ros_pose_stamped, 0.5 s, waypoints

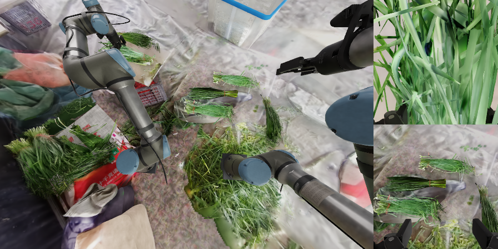R 376 -350 616, 47 2 -88, 4 -100 0, 88. L 804 589 291, -1 0 -100, 98 -21 0, 87. Camera 51 9 946, 28 4 -96, 7 -100 -2
right_pose: {position: {x: 0.3757, y: -0.3498, z: 0.6157}, orientation: {x: -0.970, y: -0.019, z: -0.242, w: 0.004}}
right_gripper: {position: 0.0876}
left_pose: {position: {x: 0.8042, y: 0.5889, z: 0.2909}, orientation: {x: -0.779, y: -0.627, z: 0.003, w: 0.001}}
left_gripper: {position: 0.0871}

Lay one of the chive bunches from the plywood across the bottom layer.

right_pose: {position: {x: 0.3757, y: -0.3498, z: 0.6158}, orientation: {x: -0.970, y: -0.019, z: -0.242, w: 0.004}}
left_pose: {position: {x: 0.8047, y: 0.5898, z: 0.2871}, orientation: {x: -0.779, y: -0.627, z: 0.004, w: 0.001}}
left_gripper: {position: 0.0832}
